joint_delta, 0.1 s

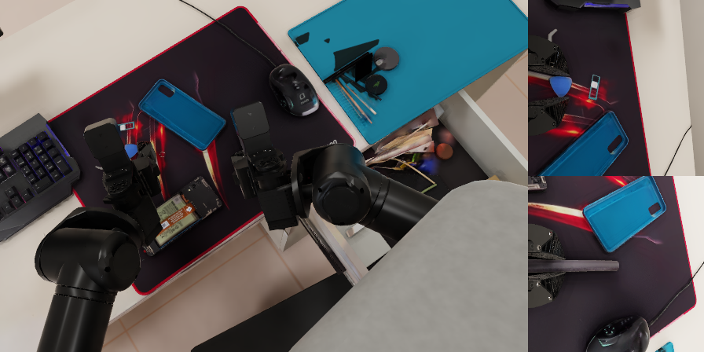R joints -12 -11 39 -101 -65 39 -70, 443 -44 15, 57 -8 -82, -13 -99 0, 16. L joints -22 31 -40 -93 62 34 39, 551 154 14, 71 -7 -70, -9 -100 0, 27. Camera 166 62 866, 25 -13 -96, -45 -89 0

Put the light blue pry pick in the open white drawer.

R503499500481502505486484 L502506506481515513514496
